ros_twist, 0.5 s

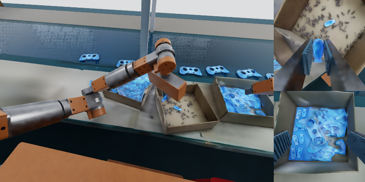R 550 -461 156, 54 1 -84, 7 -100 4, 88. L 466 -50 131, 18 -19 -96, -62 -78 4, 16. Base. Head 11 49. Camera 59 14 605, 65 13 -75, 20 -98 0

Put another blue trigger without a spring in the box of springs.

right_twist: {linear: {x: 0.000, y: 0.000, z: 0.000}, angular: {x: 0.00, y: 0.00, z: 0.00}}
right_gripper: {position: 0.088}
left_twist: {linear: {x: -0.005, y: -0.065, z: -0.069}, angular: {x: -0.02, y: -0.03, z: 0.01}}
left_gripper: {position: 0.010}
cmd_vel: {linear: {x: 0.000, y: 0.000}, angular: {z: 0.001}}
head: {pan: 0.00, tilt: 0.00}
